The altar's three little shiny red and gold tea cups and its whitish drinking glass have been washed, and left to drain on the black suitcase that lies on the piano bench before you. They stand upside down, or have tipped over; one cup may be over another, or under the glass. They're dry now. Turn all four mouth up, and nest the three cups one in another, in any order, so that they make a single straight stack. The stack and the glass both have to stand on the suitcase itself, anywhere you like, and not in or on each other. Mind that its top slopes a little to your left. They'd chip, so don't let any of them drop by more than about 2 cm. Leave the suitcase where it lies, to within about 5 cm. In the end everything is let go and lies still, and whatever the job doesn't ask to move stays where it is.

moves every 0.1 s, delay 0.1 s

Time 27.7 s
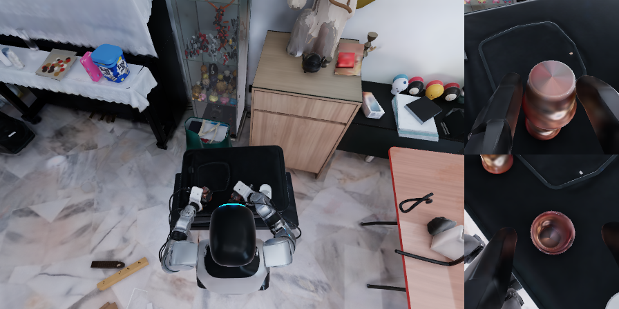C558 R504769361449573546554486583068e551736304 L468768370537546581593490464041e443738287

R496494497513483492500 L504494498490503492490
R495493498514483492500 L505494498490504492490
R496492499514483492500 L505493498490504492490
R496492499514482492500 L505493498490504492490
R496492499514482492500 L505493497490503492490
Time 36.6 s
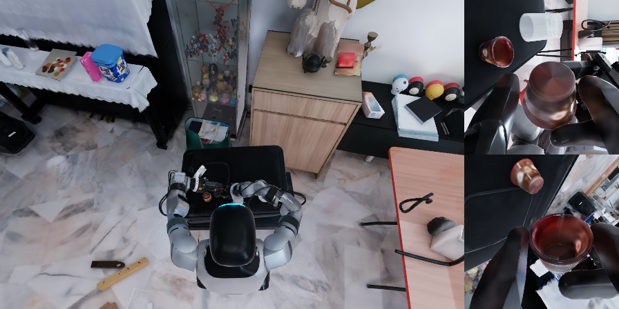C558 R483752359430567525431444455048e553714325 L487752363592540501540409490058e450713326

hold
hold
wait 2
R503502500 L494497500
R506503500 L489495500
R508504500 L485495500
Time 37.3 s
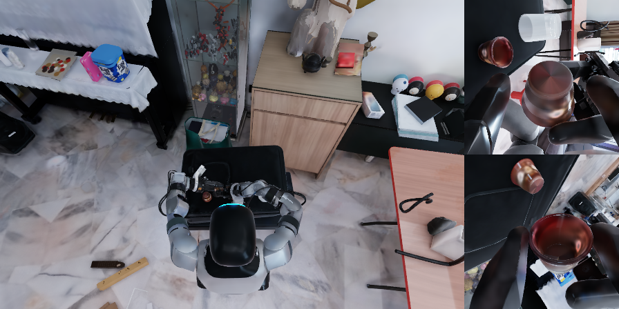C558 R484753359430566525431444455048e553714325 L486751363592538502538408490060e449712325

R509503500499501501490 L484496500501501502500
R509503500498502502490 L482498501502500503500
R507502500498502502490 L484498500502500503500
R508501500493506506490 L489504500503501505500
R510502500489510509490 L493509499505501508500
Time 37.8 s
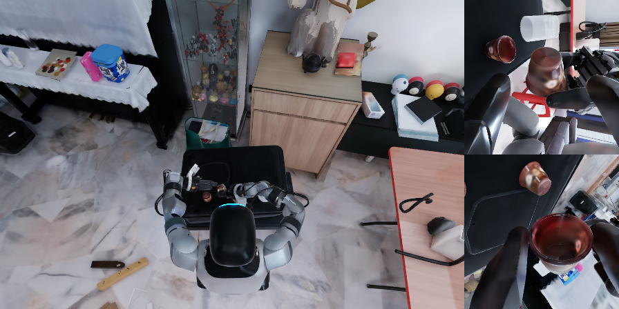C558 R487754359429566525431441458048e556715323 L480749363592540503540409488060e446711325

R512502501484513512490 L494513499506501510500
R512501503484514513490 L497509500508501508500
R512501503484515513490 L499507502508501507500
R512501502484515514490 L497508502508500507500
R512500503484515514490 L497507503508500508500
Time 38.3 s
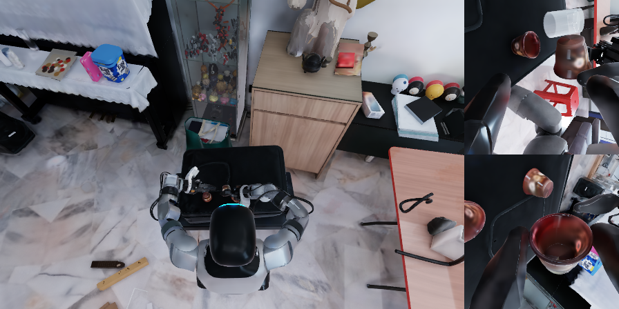C558 R493756359424560525436424488048e559718319 L477756362585553506553418480060e441715320

R512500504484515514490 L497507502509500508500
R511501503483515513490 L496507502509500508500
R511501503483515513490 L496507503509500507500
R511502503483515513490 L496506504509500507500
R511502503484515513490 L496507504509499507500
